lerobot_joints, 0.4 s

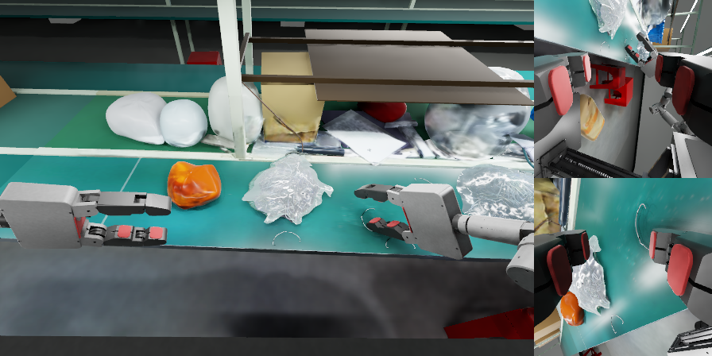R joints 114 -48 48 108 33 -51 -76, 649 -333 58, 64 34 -69, -56 -40 -72, 105. L joints -94 -48 82 -96 -111 86 -16, 494 262 207, 19 -92 -33, 1 -33 94, 106. Torso joints 541. Base. Head 0 46. Camera 137 1 741, 69 0 -72, 1 -100 0
{"right_j1.pos": 114.4, "right_j2.pos": -47.7, "right_j3.pos": 47.9, "right_j4.pos": 108.3, "right_j5.pos": 32.8, "right_j6.pos": -51.5, "right_j7.pos": -75.7, "right_grip.pos": 99, "left_j1.pos": -94.2, "left_j2.pos": -48.1, "left_j3.pos": 81.8, "left_j4.pos": -95.7, "left_j5.pos": -110.8, "left_j6.pos": 86.0, "left_j7.pos": -15.8, "left_grip.pos": 100, "t1.pos": 540.5, "forward.pos": 0.0, "left.pos": 0.0, "turn_left.pos": 0.0, "pan.pos": 0.0, "tilt.pos": 45.8}

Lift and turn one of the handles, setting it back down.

{"right_j1.pos": 112.3, "right_j2.pos": -52.3, "right_j3.pos": 47.5, "right_j4.pos": 112.0, "right_j5.pos": 22.3, "right_j6.pos": -58.2, "right_j7.pos": -66.3, "right_grip.pos": 100, "left_j1.pos": -94.2, "left_j2.pos": -48.1, "left_j3.pos": 81.8, "left_j4.pos": -95.7, "left_j5.pos": -110.8, "left_j6.pos": 86.0, "left_j7.pos": -15.8, "left_grip.pos": 100, "t1.pos": 540.5, "forward.pos": -0.1, "left.pos": 0.0, "turn_left.pos": 0.0, "pan.pos": 0.0, "tilt.pos": 45.8}
